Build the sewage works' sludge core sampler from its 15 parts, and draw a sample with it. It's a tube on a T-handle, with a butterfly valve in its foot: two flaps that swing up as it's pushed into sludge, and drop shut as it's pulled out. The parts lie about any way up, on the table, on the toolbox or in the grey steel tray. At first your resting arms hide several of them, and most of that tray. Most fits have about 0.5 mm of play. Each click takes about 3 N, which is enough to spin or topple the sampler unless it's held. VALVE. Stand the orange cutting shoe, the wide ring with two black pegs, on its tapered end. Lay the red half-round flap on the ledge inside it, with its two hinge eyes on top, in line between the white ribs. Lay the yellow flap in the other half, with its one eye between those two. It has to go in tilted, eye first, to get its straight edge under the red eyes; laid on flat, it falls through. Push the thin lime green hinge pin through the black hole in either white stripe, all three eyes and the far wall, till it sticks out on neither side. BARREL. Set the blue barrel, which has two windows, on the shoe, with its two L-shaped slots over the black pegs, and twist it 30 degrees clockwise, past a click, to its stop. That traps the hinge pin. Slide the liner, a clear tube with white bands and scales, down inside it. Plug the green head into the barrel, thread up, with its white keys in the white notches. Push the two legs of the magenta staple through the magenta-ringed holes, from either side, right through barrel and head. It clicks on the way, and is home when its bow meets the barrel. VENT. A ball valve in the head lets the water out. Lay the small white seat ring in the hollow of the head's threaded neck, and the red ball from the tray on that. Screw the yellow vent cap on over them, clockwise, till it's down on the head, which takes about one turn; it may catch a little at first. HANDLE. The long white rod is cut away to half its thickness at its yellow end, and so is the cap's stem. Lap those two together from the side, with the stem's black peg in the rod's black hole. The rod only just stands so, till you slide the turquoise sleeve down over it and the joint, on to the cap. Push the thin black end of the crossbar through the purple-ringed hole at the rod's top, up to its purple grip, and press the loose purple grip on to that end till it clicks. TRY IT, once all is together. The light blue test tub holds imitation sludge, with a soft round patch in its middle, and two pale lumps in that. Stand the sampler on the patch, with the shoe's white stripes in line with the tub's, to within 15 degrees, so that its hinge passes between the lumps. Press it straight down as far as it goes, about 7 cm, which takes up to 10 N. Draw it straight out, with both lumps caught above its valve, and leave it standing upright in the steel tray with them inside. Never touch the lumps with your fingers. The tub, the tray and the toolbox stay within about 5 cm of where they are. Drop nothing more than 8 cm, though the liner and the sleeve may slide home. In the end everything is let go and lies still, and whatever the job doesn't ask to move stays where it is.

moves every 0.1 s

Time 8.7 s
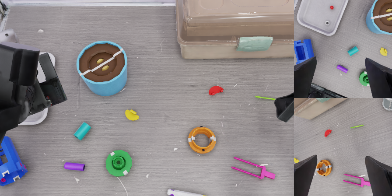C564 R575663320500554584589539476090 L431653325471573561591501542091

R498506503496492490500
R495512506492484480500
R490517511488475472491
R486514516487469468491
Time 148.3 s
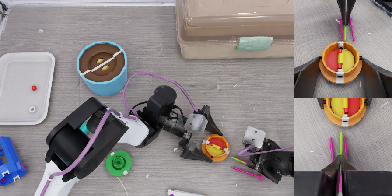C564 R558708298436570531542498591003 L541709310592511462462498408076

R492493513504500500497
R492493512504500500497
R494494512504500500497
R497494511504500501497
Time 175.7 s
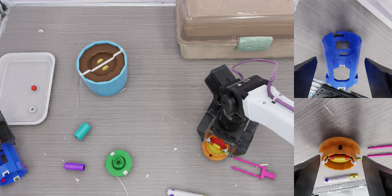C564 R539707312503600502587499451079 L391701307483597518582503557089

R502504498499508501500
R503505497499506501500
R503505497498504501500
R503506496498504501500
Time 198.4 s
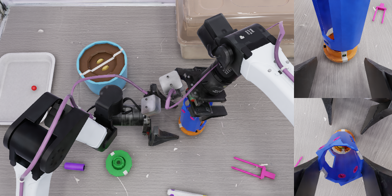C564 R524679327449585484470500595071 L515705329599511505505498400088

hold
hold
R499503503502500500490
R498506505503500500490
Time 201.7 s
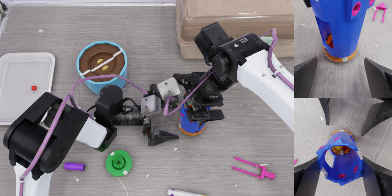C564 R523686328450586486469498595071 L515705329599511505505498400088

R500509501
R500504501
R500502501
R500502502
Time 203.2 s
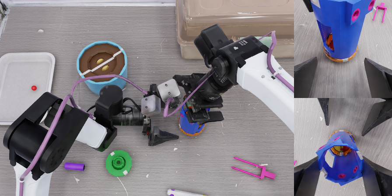C564 R523687328450586486470498595071 L515705330599511505506498400088

R500502501 L525510505500497498500
R500502501 L531512506500497498500
R500502501 L532508503500499498500
R500502501 L530502502501500498500
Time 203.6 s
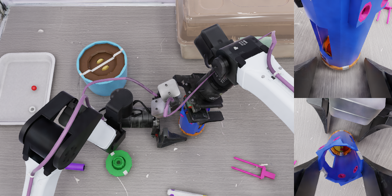C564 R523687328450586486470498595071 L522710329599512506506496400088

R500502501 L520498504
L513498504
L508500504
L507501503
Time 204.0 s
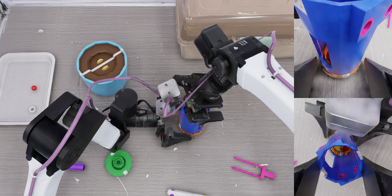C564 R523687328450586486470498595071 L524709330599511505506496400088

L507501503
L507501503
L507500502
L505499500
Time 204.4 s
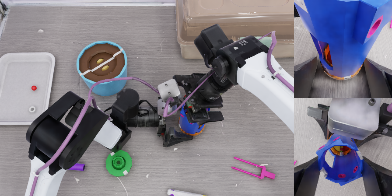C564 R523687328450586486470498595071 L525710330599511506507496400088

L503497500
L501497501
L500499501501500500476
L500500501501500500476
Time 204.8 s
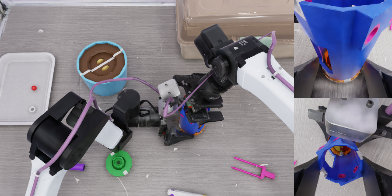C564 R523687328450586486470498595071 L526709330599510506507497400079

L500500500500500500483
L500500501501500500489
L500500501500500500489
L500500501500500500489
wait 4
R499501504500508501490
R497500507501516501490
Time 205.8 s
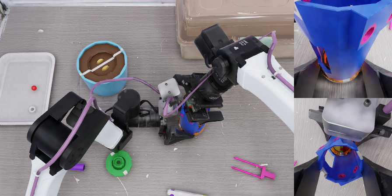C564 R523687328449585488473498596071 L526709330599510506506497400076

R497500507501521501490
R497500507502523501490
R498500506502523500490
R498500507502524499490
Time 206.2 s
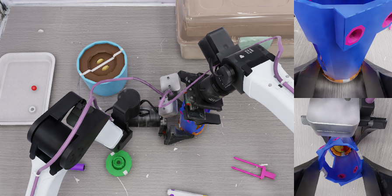C564 R523687328446584498492498600071 L526709330599510505506497400076

R498500506502524499490
R498500506501524498490
R499500506501524498490
R499500505501523498490
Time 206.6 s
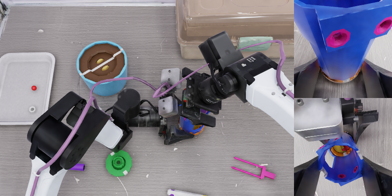C564 R523687328447584508512498599071 L526709330599510505506497400076

R500500502501521498490
R500501500501518498490
R499501499501512497490
R499501499501508497490
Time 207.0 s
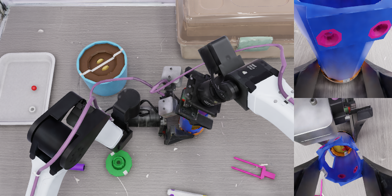C564 R522687328448584515523497597071 L526709330599510505505497400076

R499501500500508498490
R500501500499508498490
R500501500499508498490
R499501500499508498518 L499500500500499500515
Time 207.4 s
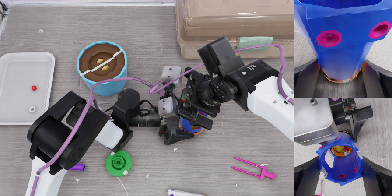C564 R523687328449584516523496597071 L526709330599510505505497400076

R499501500499508498518 L499500500500499500515
R499500500499507499515 L499500500500499500513
R499496498500503500500 L500500497
R500493498 L500500496
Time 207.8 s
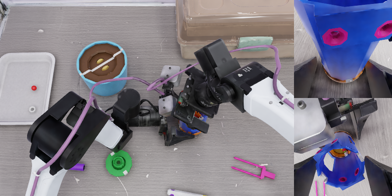C564 R522689329452586518530497595087 L526709331599510508509497400089

R500493498 L500500496
R500493498 L500500496
R500493498 L500500496
R500493498 L500500496
R500494498 L500500496
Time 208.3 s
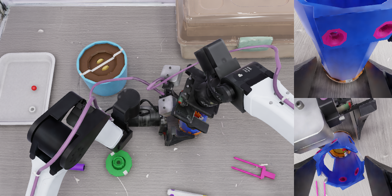C564 R522689329452586519531496595087 L526709331599510508508498400089

R500494498 L500500496
R505486493498499499500 L487497494500503500500
R510479488495498498500 L475493492500504501500
R510469492497499499500 L463493494499502502500
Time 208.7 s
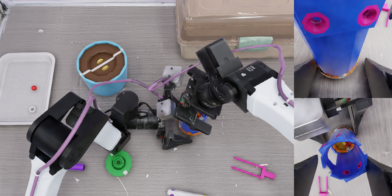C564 R524686326453587516530498595087 L523710328599511504504496400089

R507461498 L456489500499500503500
R517466507502505504500 L454492495498498509493
R528474513502510505500 L455499485496498516493
R549481518501517506500 L448494468495500522482
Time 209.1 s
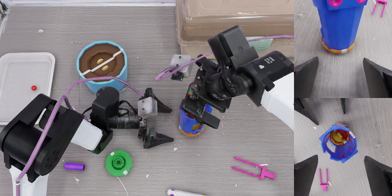C564 R529675328452585522535495594087 L510707327598518506507494400082

R564484523500523507500 L440488458495502525486
R571486523500525507500 L432483453495502525480
R572487522500526508500 L429484451494502524489
R570490524501526508500 L429494443492502523488
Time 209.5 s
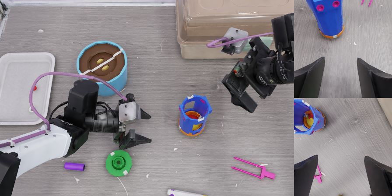C564 R553668336456581540560493580087 L494694319594533508508501400060

R568493525502525509500 L430501436489501522495
R569501528504525509500 L433505436490498518500
R570506533507525508500 L439506440492496515500
R569515535508523507500 L457518452493496511500
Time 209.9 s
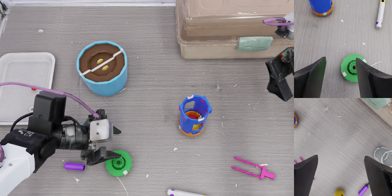C564 R576668342465577554580494560087 L476689307589545512512504401056

R569522536509522507500 L475526464493496508500
R568530536509520507500 L488527475493498506500
R569538536507519507500 L492521485493498504500
R570541535507518506500 L494510494496499503500
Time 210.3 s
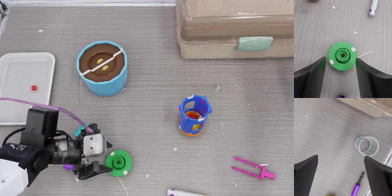C564 R598675348477572565592494539087 L472694301587549512514500401056

R571539534507517505500 L496506496497499502500
R552542527505512505500 L496506495497500502500
R534545520501508505500 L496506495497500502500
R513534514500503504500 L496506495497500502500
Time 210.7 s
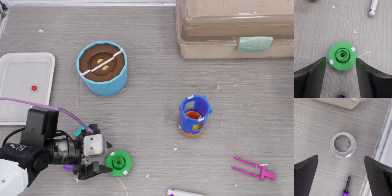C564 R614686353484571569596496527087 L472695300586549512513500401056

R504523510501501504500 L497505495497500502500
R503512508502501503500 L498504496
R502509507502501503500 L498502498
R502509505501501503500
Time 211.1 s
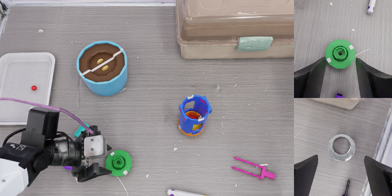C564 R615688355484570570596496526087 L471696299586551511513498401056

R502510504501500503500
R502510503
R502510501
R501506500
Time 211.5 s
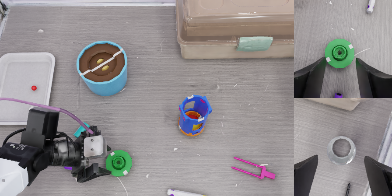C564 R615691356482569570596498526087 L471696299585551510513498401056

hold
hold
hold
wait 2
R500503504501501499500 L504503506503499499500
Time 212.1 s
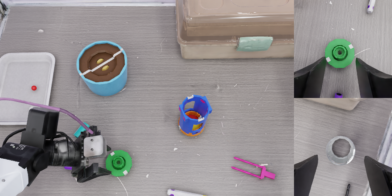C564 R615691356482569570597498526087 L471696299585551511513498401056

R500508508 L508507512505498499500
R499514509 L510512512505498499500
R498519510 L512516509503498499500
R496520508 L512515505
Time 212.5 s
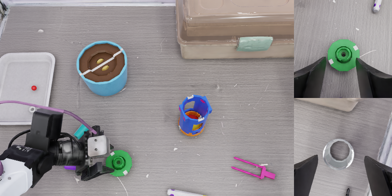C564 R615695357482568571597499525087 L472700301585551513515500401056

R495518507 L511513504
R496515506 L509512502501500499500
R496513505499500498500 L509511499499501499500
R498510504 L507508499
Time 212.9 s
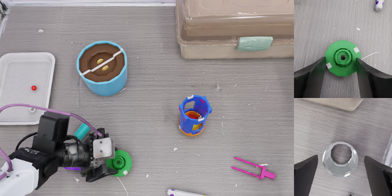C564 R614699358481568571597499526087 L474704301585551512515499401056

R499507503 L506504499
R500504502 L504501499
R500503502 L504501498
R500503501 L503502497
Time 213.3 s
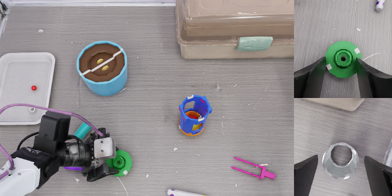C564 R614700359481568571596499526087 L475705301586550512514499401056

R500503501 L503502497
R500502500 L503502497
L502502498
L500502498
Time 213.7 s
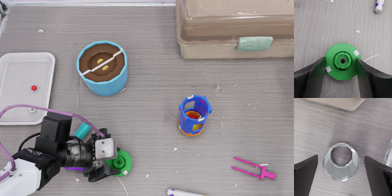C564 R614700359483569570597498526087 L476705301586549512514500401056

L499502498
L499502498
L499502498
L499502498
L499501498
L499501498
L499502498
L499502498
R500500500500500501465 L499501498
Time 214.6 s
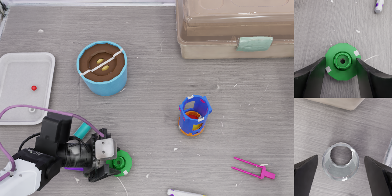C564 R614700359483569570597498526082 L476705301586549512514500401056

R500500500500500501465 L499500498
R500500500500500501475 L499501499499500501461
R500500500500500500492 L499501499499500501461
R500500500500500500492 L499500501500499501473
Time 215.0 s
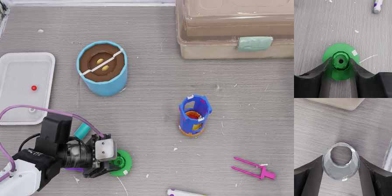C564 R614700359483569570597498526061 L476705300586549511514499401030

R500500500500500500492 L499500501500499501488
L499500501500499501488
L499500501500499501488
hold
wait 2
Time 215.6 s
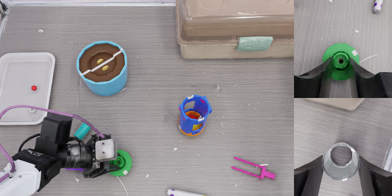C564 R614700359483569570597498526061 L475705300586550512514499401030

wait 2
R498490495497503501490
R496480489494506501490
R477469485491510501490
R458458481488513500490
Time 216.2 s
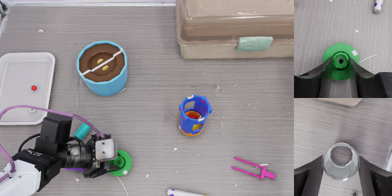C564 R611699357485574566598501521061 L475705300586550512514499401030

R440450482490513499490
R433445485494513497490
R435445487497513496490
R439448486499514495490
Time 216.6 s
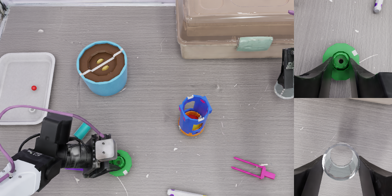C564 R586689353488580559599502516061 L475705300586550512514499401030

R441450484501514495490
R442450482502514495490
R443448478505513495490
R445447476507513495490
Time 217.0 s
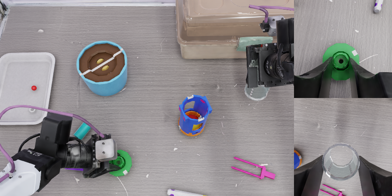C564 R562680347493582557599499512061 L475705300586550512514499401030

R447447471509512496490
R448447469510511497490
R449446470513510499490
R448446471515510501490
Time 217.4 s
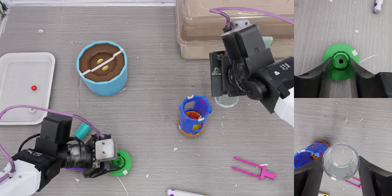C564 R539670338495579561599497512061 L475705300586550512514499401030

R447451474517508504490
R445455477518506506490
R466478484513504505490
R487498492509503502490
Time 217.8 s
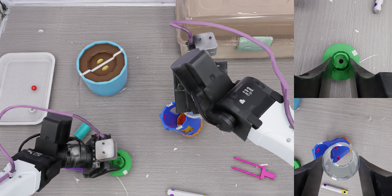C564 R519665328490573568599499515061 L475705300586550512514499401030

R506501504507505500490
R513498507506505499490
R512494504504504499490
R509494501503503499490
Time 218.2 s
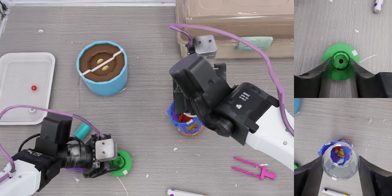C564 R519666330492570570599499512061 L475705300586550512514499401030

R509493501503503499490
R509493500502503499490
R508493500502502499490
R507493501
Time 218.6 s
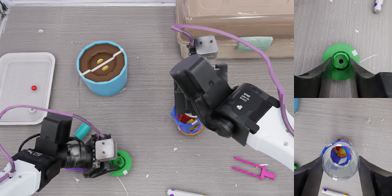C564 R520666329493570571599498512061 L475705300586550512514499401030

R506494501
R504494502
R502496502
R501499502
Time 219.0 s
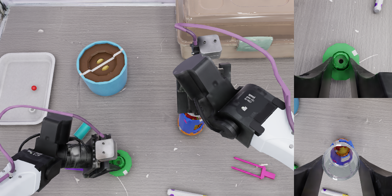C564 R522665329494569572599498511061 L475705300586550512514499401030

hold
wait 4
R498502502
R497504504501501501490
R497508504
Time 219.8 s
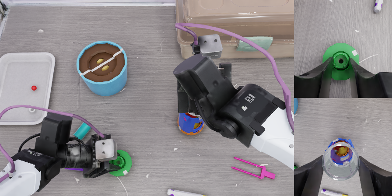C564 R522665329494569572599498510061 L475705300586550512514499401030

R497511504500501500490
R497511503
R496507503
R496506504
R496506503
R496507503
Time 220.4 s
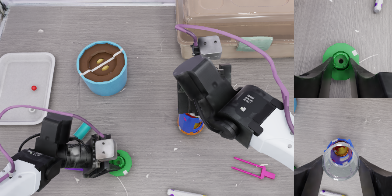C564 R522666330495569572599497510061 L475705300586550512515499401030

R496506503
R496506503
R497505502
R498503501
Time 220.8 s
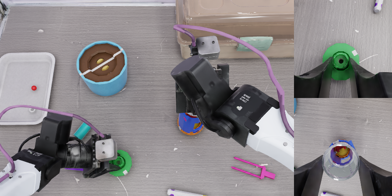C564 R521668330495569572600497509061 L475705300586550512515499401030

hold
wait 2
R500501500
R500502500501500500490
R499503500
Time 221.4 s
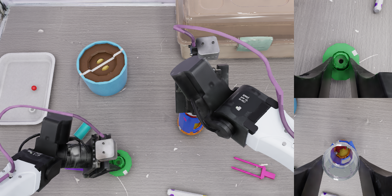C564 R521668331495569572600498509061 L475705300586550512515499401030

R498504501
R499504500
R501507500500501501490
R501507499
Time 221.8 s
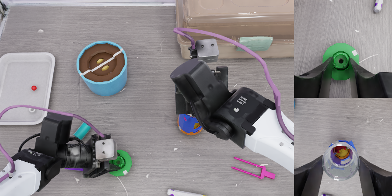C564 R521671330496569572600497508061 L475705300586550512515499401030

R501503499
hold
hold
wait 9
R499502501501500501490
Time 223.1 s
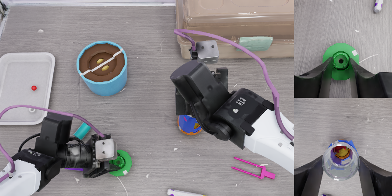C564 R521671330496569572600498508061 L475705300586550512515499401030

R498505502502500502490
R498509502502500502490
R498509502502500503490
R499508501501500502490
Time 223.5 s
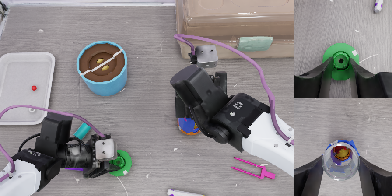C564 R522676330496569572600498508061 L475705300586550512515499401030

R500509500
R499504500
hold
R498497500501500501518
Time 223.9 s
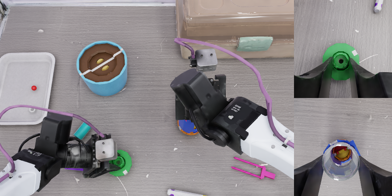C564 R522678330496569572600498508061 L475705300586550512515499401030

R499496500500500501518
R499496500500500501516
R500497500
R499497499
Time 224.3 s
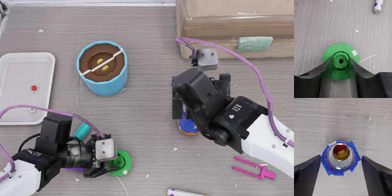C564 R522678331496569573600499507077 L475705300586550512515499401030

R499497499
R499498499
R499499499
hold
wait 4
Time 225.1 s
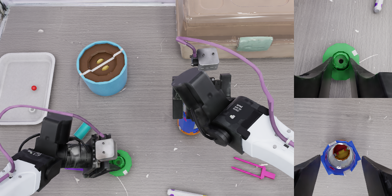C564 R522677331496569573600499507077 L475705300586550512515499401030

hold
hold
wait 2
R502494494499500498500
R506488489498501497500
